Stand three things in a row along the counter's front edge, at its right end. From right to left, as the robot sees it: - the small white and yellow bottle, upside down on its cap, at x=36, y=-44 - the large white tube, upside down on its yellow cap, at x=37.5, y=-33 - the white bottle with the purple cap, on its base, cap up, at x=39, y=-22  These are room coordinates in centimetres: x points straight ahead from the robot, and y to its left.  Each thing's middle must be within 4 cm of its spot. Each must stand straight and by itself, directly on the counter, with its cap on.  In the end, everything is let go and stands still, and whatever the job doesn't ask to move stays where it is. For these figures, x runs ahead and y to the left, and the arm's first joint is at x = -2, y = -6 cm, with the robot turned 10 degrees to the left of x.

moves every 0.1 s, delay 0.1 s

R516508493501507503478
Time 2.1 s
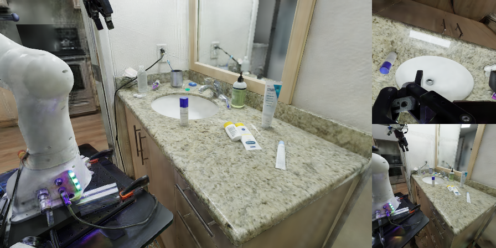C527 R428510454520597513432504573087e374463333

R532515486503513507478
R554526477505522511481
R568533472507528514491
R575537470508532515500
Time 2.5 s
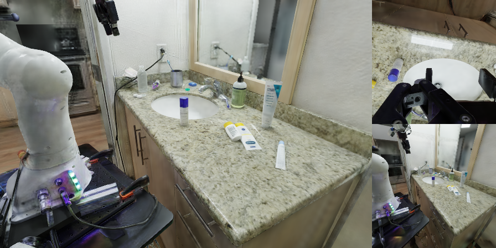C527 R440515448514598512444498583065e374462335

R575539471508533516500
R574539472508534516500
R574538473508534517500
R574538474508534517500
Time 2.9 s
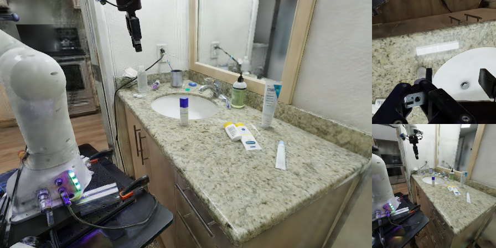C527 R463526437503599516476485596065e376458342

R575538475508534517500
R577538475508534517500
R578537475508535517500
R581536476507535517500
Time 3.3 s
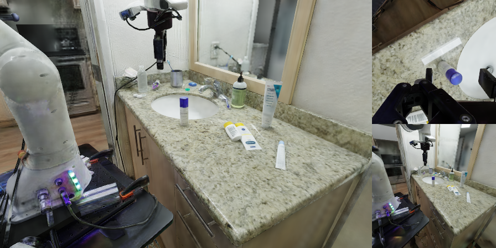C527 R481536428495597523507477597065e384452350

R583535476507535517500
R585535476507534517500
R586536475506534517500
R588537474506534517500
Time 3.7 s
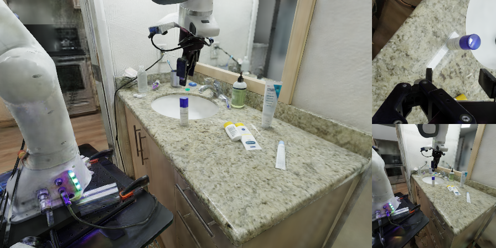C527 R506548417488593535547474584065e405447361

R589538473506534517500
R589539473506534517500
R588539473505534518500
R584539474506533519500
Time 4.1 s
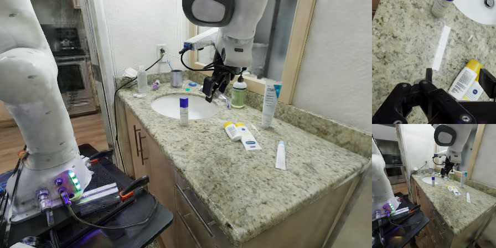C527 R526558409488589545573477564065e426448370

R582539476506533519500
R573542481507532518500
R565544486507532518500
R545541496506527516500
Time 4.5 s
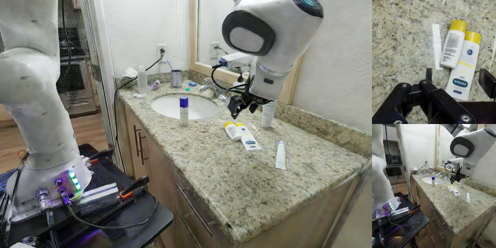C527 R547571401490584554593488535065e448457376

R529535504506523513500
R516520507504515509500
R510506507503509505500
R508496505502505502500
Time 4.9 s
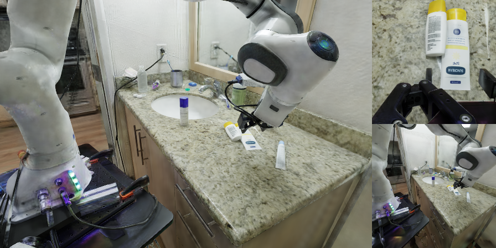C527 R555583400491580559599499515065e460465379

R507492504502504501500
R505492503502503501500
R504493503502503501500
R502495502502502500500
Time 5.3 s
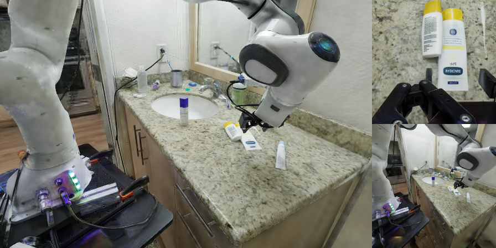C527 R556582400492580559599500513065e461466379

R501496501
R499497500
R499498500
R499498500
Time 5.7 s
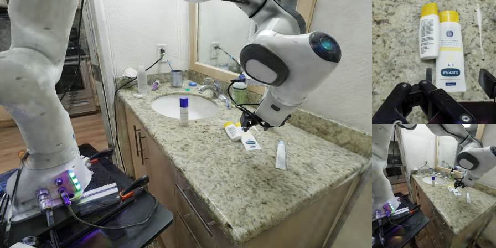C527 R557582401493579560599500511065e461466378

R499498501
R499498501
R499498501
R499499500
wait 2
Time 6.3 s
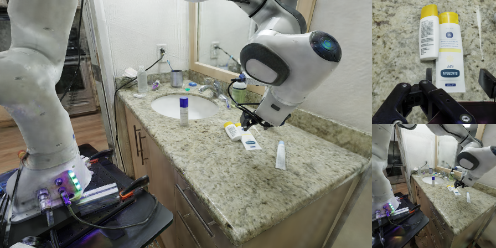C527 R557581401493579561599500511065e461466379

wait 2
R500513504
R502525508
R502536512
R505546512
R505547512
R505544512
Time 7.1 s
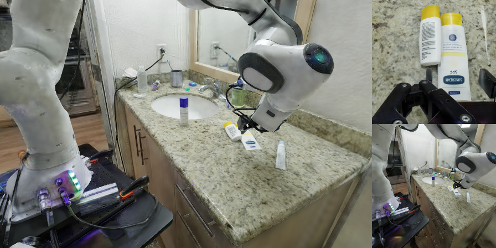C527 R556589406492578562599502511065e463468380

R505532515
R505521519
R505513522
R505509524498500498500
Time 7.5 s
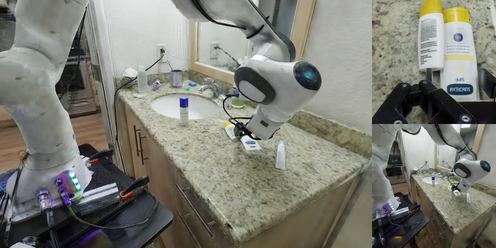C527 R555595411491578562599502512065e466471382

R503509525498500498500
R503509525497501499500
R502510523497501499500
R502510523497502499500
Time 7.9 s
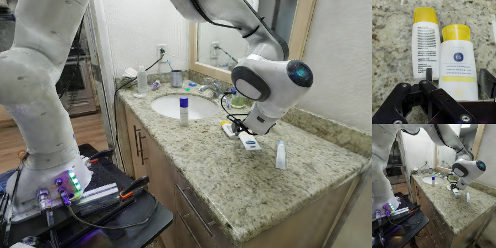C527 R555595418491577563599501513065e465471384

R502510521497502499500
R501510520497502499500
R501510513497502499500
R502510506497502499500
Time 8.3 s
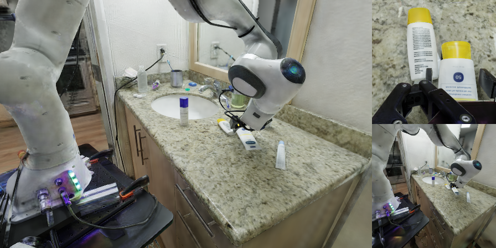C527 R554595425491577563599501513065e465471386

R502510501497502499500
R503510499497501499500
R503510499497501499500
R503510499497501499500
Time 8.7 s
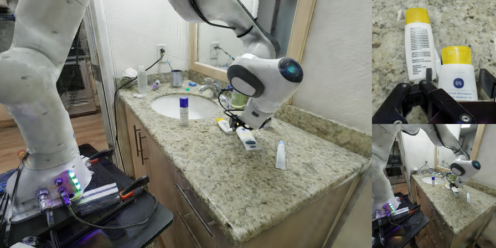C527 R554595426492578562599501512065e465471387

R502509499
R501507500
R500505500
R501503499
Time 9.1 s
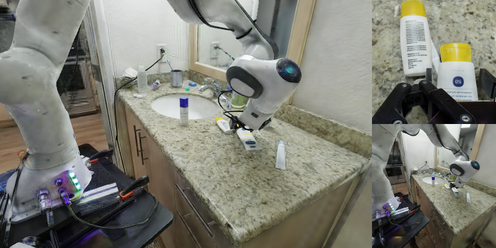C527 R555597426492579561599500512065e465472387

hold
R501499499
R501498499
R501498500
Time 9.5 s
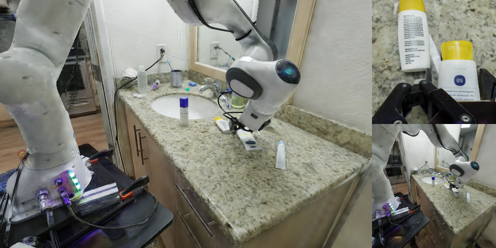C527 R555598426493579560599501511065e465472388

R501498501
R501498501
R501498501
R501498501
R500498500
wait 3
R499500500
R499501499
R499501499501500500460
R499501499501500500460
R499501500501500500460
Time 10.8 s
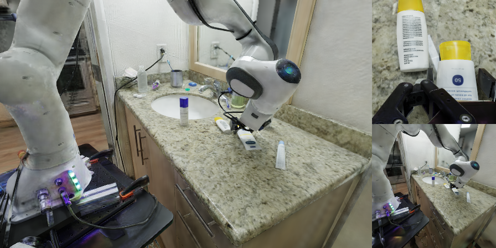C527 R555598426493579561599500511058e465472388

R499501499500500500460
R499501499500500500460
R499501499500499500460
R499501499500499500460
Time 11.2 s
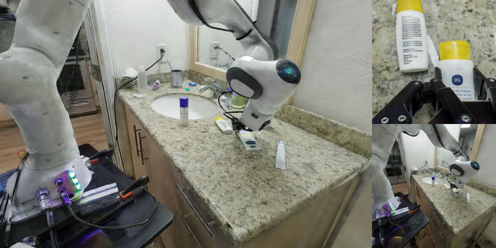C527 R555598426493579561599500511044e465472388

R499501499
R499501499
R499501499
hold
R499501499
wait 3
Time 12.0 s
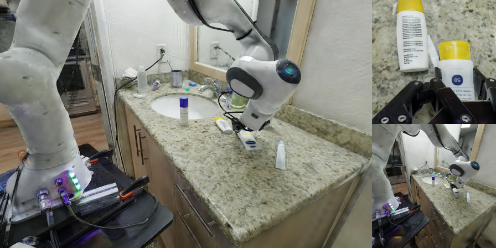C527 R555598426493579561599500511044e465472388

R498483496494500499490
R496466493489499498490
R492451484479499496490
R487439478471500494490
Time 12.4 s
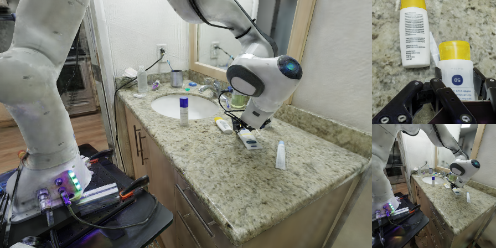C527 R555596424492582556599501514044e463470388

R481444472467500491490
R476454469466500490490
R473470464466500490490
R472482461466500489490
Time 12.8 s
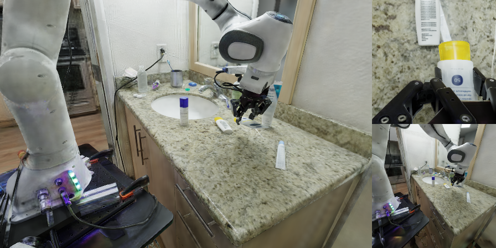C527 R551582414495597525598501518044e451461389

R473489460466500489490
R475492461467499488490
R476492463468499488490
R478491464469498487490
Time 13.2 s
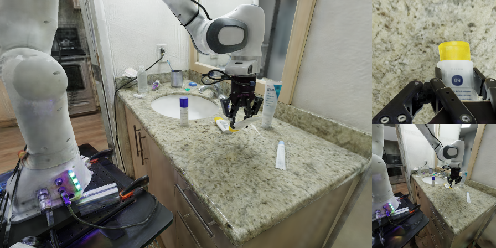C527 R542581398502598481598502520044e441455389

R478491465470497487490
R478491466470497488490
R476492466470497489490
R477492466469497489490
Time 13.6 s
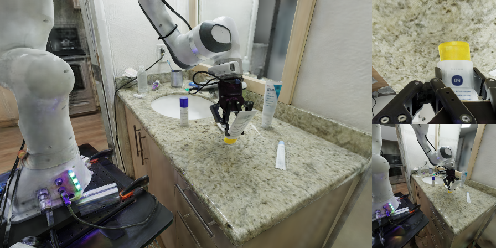C527 R537580386510587452597501523044e437454390

R479498467469497489490
R481503467469496489490
R487514474475496490490
R493523481479496491490
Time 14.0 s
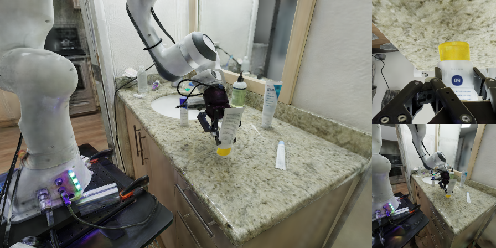C527 R527582372518563424597503525044e436455395

R500518491487497493490
R505509499492498495490
R509501505497498495490
R511496509500497496490
